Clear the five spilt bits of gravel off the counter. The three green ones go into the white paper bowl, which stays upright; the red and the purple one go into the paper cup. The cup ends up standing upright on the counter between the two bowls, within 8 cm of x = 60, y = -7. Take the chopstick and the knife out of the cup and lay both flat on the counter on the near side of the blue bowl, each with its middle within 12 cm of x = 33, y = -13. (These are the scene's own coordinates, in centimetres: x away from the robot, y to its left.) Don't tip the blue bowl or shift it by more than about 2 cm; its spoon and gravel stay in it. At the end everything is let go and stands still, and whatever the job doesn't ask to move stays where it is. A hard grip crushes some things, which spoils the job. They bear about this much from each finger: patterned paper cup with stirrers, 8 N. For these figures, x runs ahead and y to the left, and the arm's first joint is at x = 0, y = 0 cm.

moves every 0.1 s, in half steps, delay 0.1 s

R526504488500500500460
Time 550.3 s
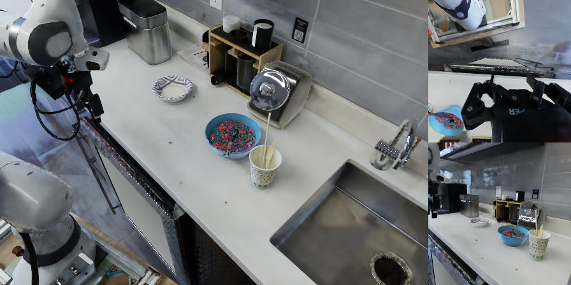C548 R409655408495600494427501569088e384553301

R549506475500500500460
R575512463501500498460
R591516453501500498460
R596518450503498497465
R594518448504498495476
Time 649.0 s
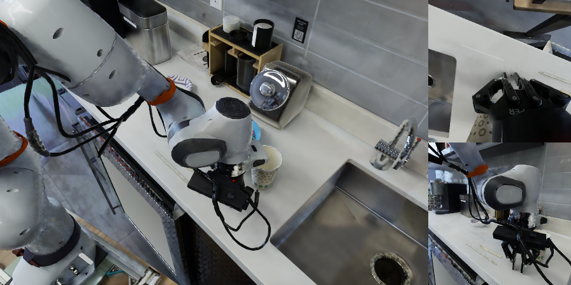C548 R510688358500600499412501547017e422548335

R498502499500500500483
R500502500500500500494
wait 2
R497474495
R494448492
R496420492
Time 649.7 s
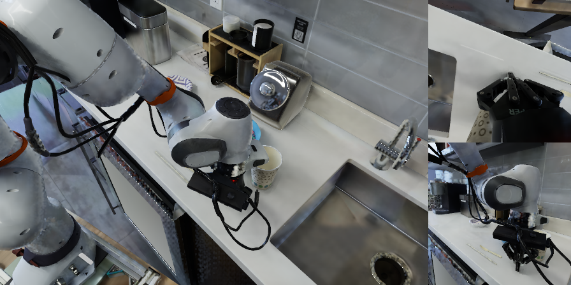C548 R510688358501600499412501547003e421548335

R495396493
R503384500500504503497
R509382505
R518388512
R524396518
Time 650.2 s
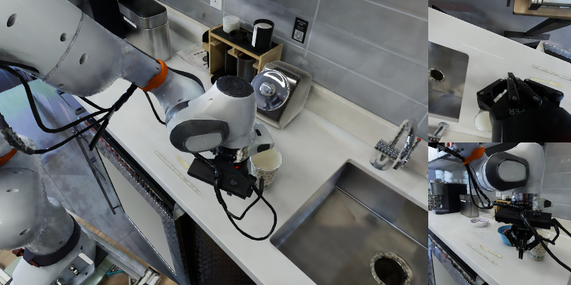C548 R512673358502600500412502548003e413547331

R532404527499502504497
R539410535498502506497
R545418543498502506497
R553426549499502507497
R561442555499502507497
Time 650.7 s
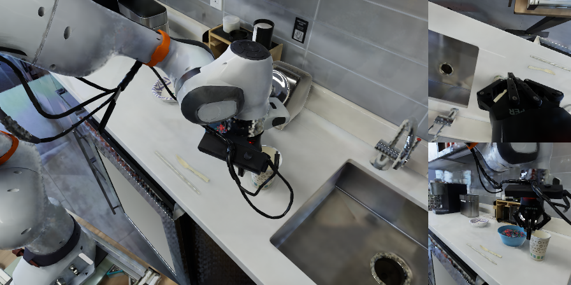C548 R520655363504600500413503548003e412546331

R563458559498504509497
R549474551500504510497
R545490550500502510497
R537500546502502510497
R533504545502502510497
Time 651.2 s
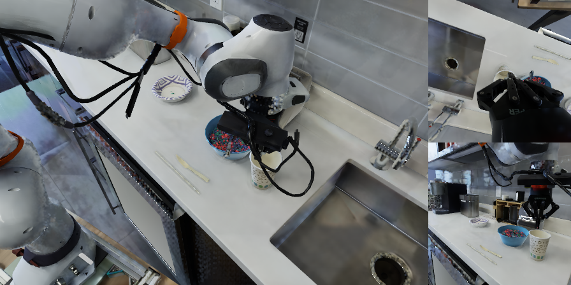C548 R530650369504600498413504549003e418548335

R527504543502502510497
R519500537502502510497
R513502531504502508497
R507504526504502508497
R502508525504502508497
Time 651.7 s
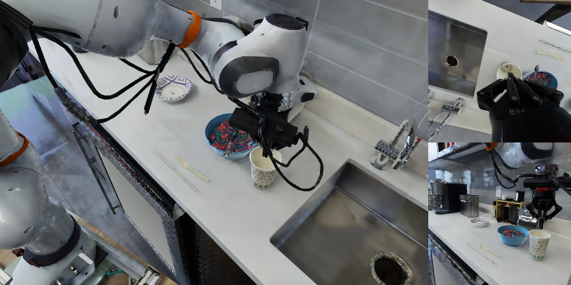C548 R535653372503600498413504549003e424549338

R502510525504502508497
R504512527505502507497
R504508527505502507497
R505504525505502507497
R504498524506502505497
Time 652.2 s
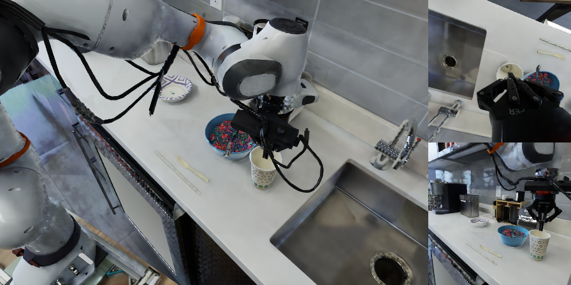C548 R535655373502600497413503549003e426550339

R502496523506502505497
R501496521506502505497
R501496521505502504497
R500496516
R498498509
